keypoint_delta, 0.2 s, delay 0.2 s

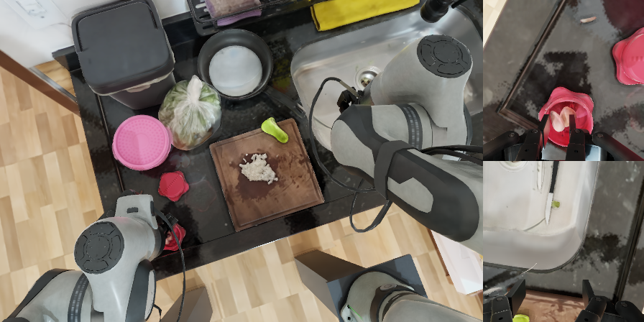R 252 732 203, 0 100 -1, 46 -1 -89, 69. L -194 812 -45, 1 100 0, 65 0 76, 26. Camera 861, 0 98 18, 100 0 0

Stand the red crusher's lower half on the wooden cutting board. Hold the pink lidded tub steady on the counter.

R401503444480500499521502503 L405444489564467549576495570
